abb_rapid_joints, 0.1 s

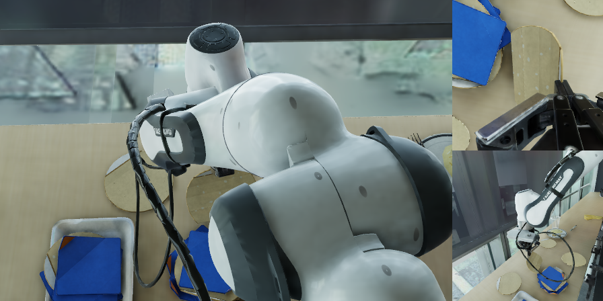R joints 19 50 -3 -91 2 141 92, 655 201 105, 0 1 -100, 97 24 0, 3. Camera -10 190 1211, 53 0 -85, -1 -100 0
MoveAbsJ [19.3,50.4,-2.7,-91.2,2.4,141.5,91.8], vmax, fine, tool0;
g_MoveTo 2.8;

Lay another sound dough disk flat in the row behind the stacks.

MoveAbsJ [19.2,51.7,-2.6,-89.4,2.4,141.0,91.7], vmax, fine, tool0;
g_MoveTo 2.4;
